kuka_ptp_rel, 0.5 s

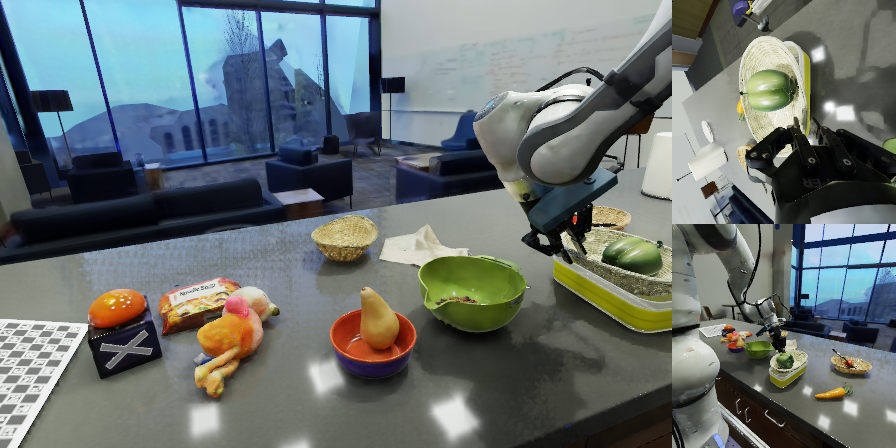R joints -7 2 17 -135 -33 115 47, 438 -39 100, -17 -54 -83, 24 79 -56, 27. Camera -15 607 422, 89 -31 -34, -35 -94 -5

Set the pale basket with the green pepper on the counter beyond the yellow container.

PTP_REL {A1 0.21, A2 -0.25, A3 -0.32, A4 -0.13, A5 0.10, A6 0.06, A7 -0.26}
GRIP(0.2)
